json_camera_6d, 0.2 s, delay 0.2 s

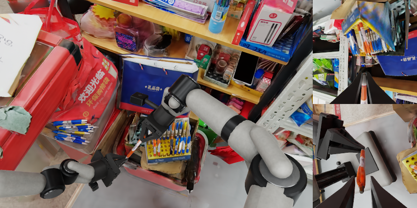R -35 103 824, -55 66 51, 39 -34 86, 21. L -106 183 878, 67 -15 73, -58 -72 38, 7. Camera 970, 2 -49 -87
{"right": {"position": [-0.035, 0.103, 0.824], "rotation": [-0.741, -0.668, 0.075, 0.392, -0.338, 0.856], "gripper": 0.021}, "left": {"position": [-0.106, 0.183, 0.878], "rotation": [-0.466, 0.679, 0.568, -0.583, -0.718, 0.380], "gripper": 0.007}}

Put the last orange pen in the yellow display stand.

{"right": {"position": [-0.036, 0.104, 0.825], "rotation": [-0.746, -0.662, 0.075, 0.385, -0.337, 0.859], "gripper": 0.021}, "left": {"position": [-0.106, 0.183, 0.878], "rotation": [-0.465, 0.679, 0.568, -0.583, -0.718, 0.380], "gripper": 0.001}}
